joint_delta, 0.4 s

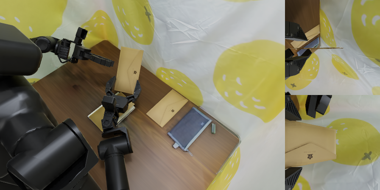R joints 5 -39 48 -117 -16 -15 -25, 414 -16 143, 87 50 6, 50 -87 -1, 104. L joints 5 58 -11 -120 89 28 -23, 399 81 178, 37 -92 -14, -61 -36 71, 38. Camera 57 -451 838, 40 38 -84, 68 -73 -1

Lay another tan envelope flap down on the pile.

R500500501500503500499490 L482485485504493504510500
